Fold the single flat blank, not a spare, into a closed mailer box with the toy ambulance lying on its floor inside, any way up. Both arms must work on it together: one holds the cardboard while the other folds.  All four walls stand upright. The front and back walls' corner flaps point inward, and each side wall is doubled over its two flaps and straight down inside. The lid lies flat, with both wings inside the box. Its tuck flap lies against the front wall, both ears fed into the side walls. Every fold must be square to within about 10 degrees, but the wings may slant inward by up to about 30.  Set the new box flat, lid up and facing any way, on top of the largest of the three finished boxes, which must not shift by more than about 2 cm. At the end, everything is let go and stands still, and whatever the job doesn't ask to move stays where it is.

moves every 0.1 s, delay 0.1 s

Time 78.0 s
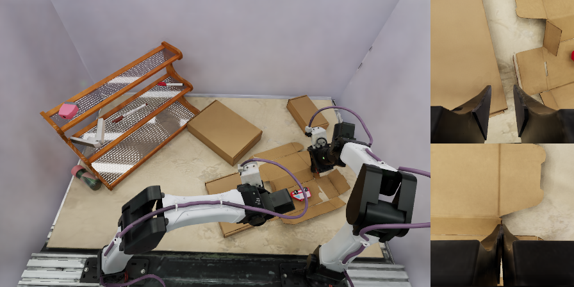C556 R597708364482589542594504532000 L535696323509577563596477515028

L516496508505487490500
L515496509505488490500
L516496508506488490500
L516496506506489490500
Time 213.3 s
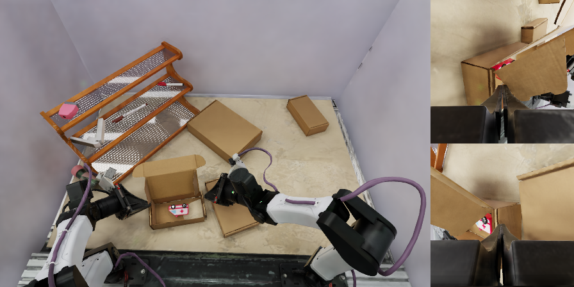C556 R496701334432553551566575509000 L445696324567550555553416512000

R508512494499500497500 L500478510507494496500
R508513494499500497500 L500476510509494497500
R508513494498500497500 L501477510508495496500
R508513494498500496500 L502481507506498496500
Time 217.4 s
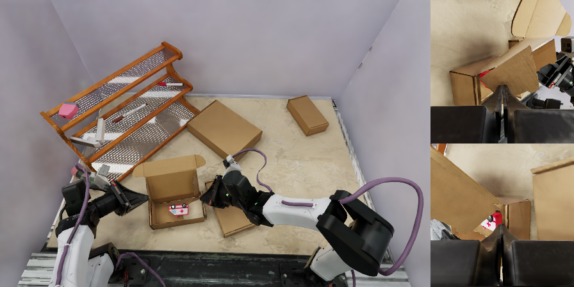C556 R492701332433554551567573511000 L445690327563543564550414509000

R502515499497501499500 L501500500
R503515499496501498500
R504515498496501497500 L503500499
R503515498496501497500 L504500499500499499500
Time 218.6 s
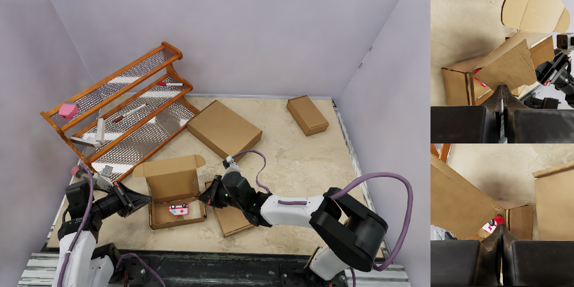C556 R491702332432552552565575510000 L448689325564543564549413510000

R506511497497500496500
R505511496497499496500
R505511495497499496500 L499499502
R505510495498499496500
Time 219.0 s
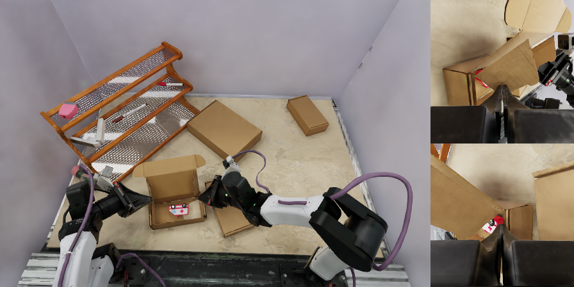C556 R491702332432552552565575510000 L448690325563543564549414510000

R504509496498499496500
R503505497
R501501499
hold
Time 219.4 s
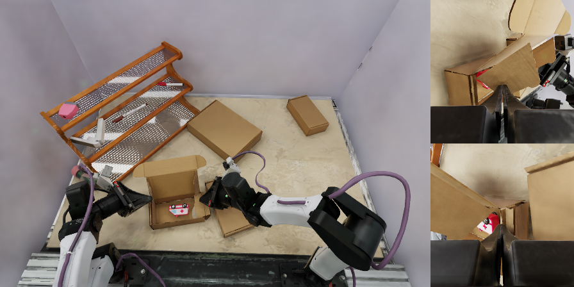C556 R492704332433555550567574508000 L448690326563543565550414509000

R502498498 L498501496500502500500
R504496497499500498500 L496502491500503500500
R505488496 L491505487500505500500
R505480495 L487505483499508499500
R504479497 L492508483496513498500
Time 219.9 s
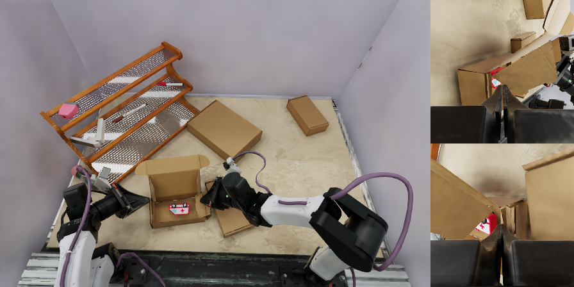C556 R493704331434557549569572507000 L445692325562545565551415510000

R500477501502501501500 L498508484495518497500
R498478504505501498514 L509507487496519496500
R497478505506501494508 L515504491498515496500
R496474505509500488516 L517498495502510497500
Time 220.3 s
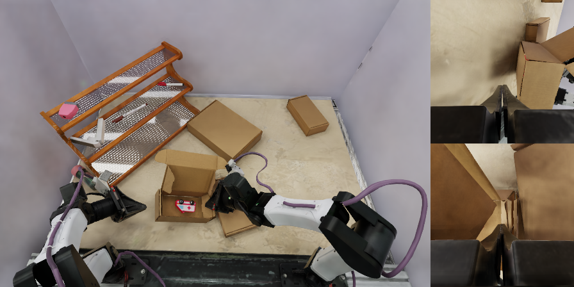C556 R497706328439564546574567504000 L442698322568550553551415516000

R496472504510500484508 L516494499504507498500
R494466506512500483519 L510495500503504497500
R494465507513501482513 L507497499502502497500
R495466508513501482520 L505502499501501496500
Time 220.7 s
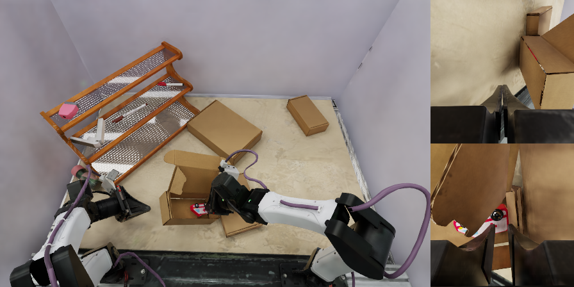C556 R499706325452576544586550508019 L446699321572550548552415509000

R494468509513502482513 L505506498500501496500
R493471510513502482520 L505509497500501496500
R493472510513502482513 L504509498500501496500
R489471511513502485520 L504507498500501496500
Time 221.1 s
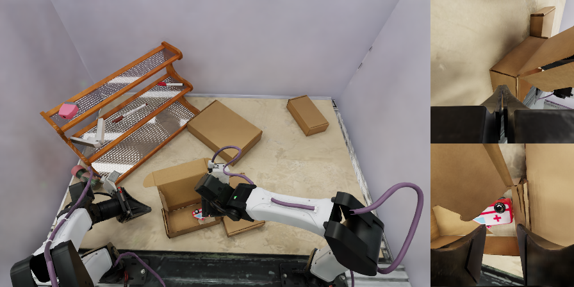C556 R500702322471584546596526514041 L446701321572550548552415509000

R485471511513502487512 L504504498500501496500
R482475513512503495508 L504500498500501496500
R480478514511503502500 L504498498500501497500
R478481515510503507500 L504497498500501496500
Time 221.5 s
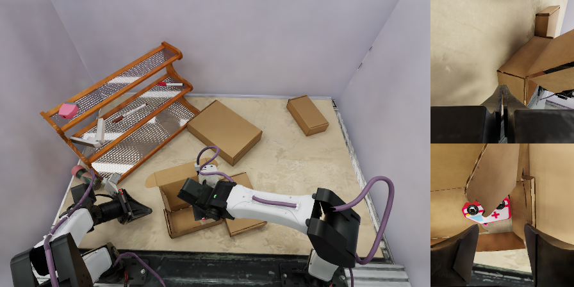C556 R500700321490587548598502518060 L446704321572550548552415510000

R473480516510503511500 L505497497499501496500
R471480516510503511500 L505497497499502496500
R471480516509503512500 L505497496499502496500
R471480517509503513500 L505497496499502496500
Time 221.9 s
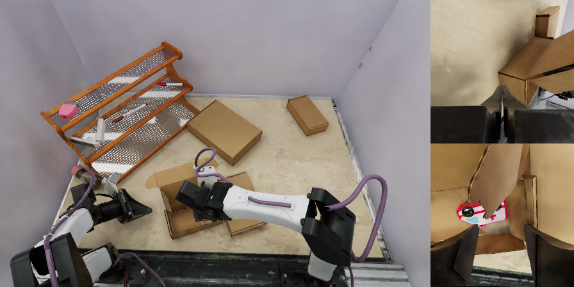C556 R501701321493587549598497518060 L446704321572550549552415509000

R472478517509503513500 L505496497499501496500
R472478516509503513500 L504496497500501497500
R472477516509503513500 L503497498
R472477516509503513500 L502498498
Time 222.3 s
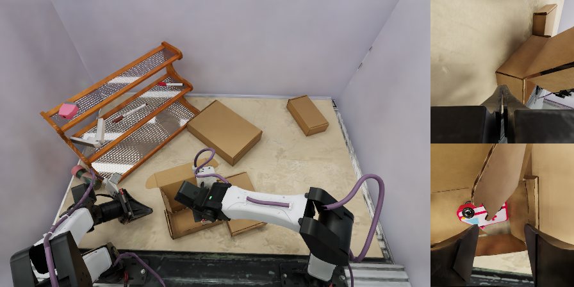C556 R500702321494587549598497518060 L447704320574548548550414509000

R472477516509503514500
R472477516509504514500
R473478515509503513500
R474480513507503513500
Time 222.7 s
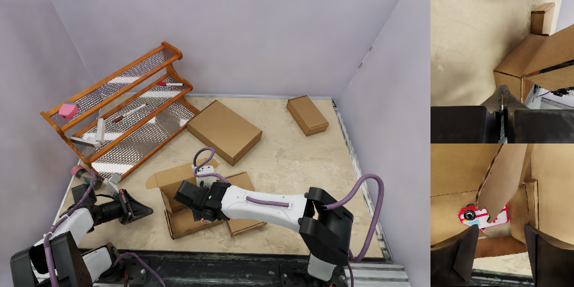C556 R499701322493586551598497518060 L447703320574547547549413510000

R479486509505502511500
R486491505503502508500
R492495502501501505500
R496496500500500503500
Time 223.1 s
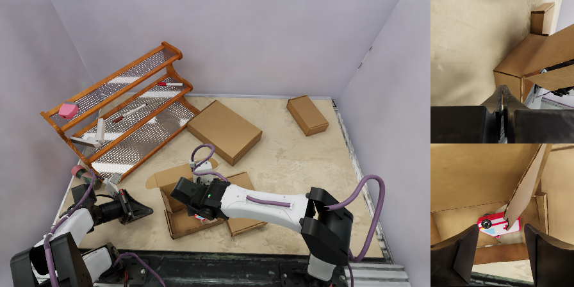C556 R494697325488582556599504516060 L447703320574547547549413509000

R498497499
R500498499
R500498499
R501498499
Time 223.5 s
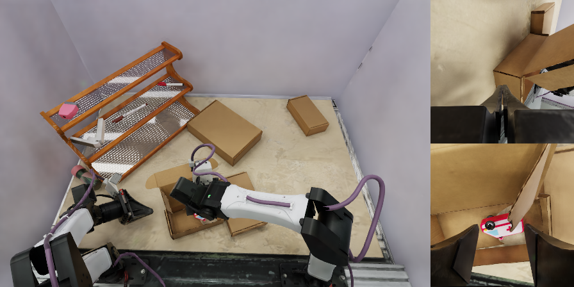C556 R493697325487582556599505516060 L447703320574547547549413509000

R501498499
R501498499
R501498498
R500498499
R500499499
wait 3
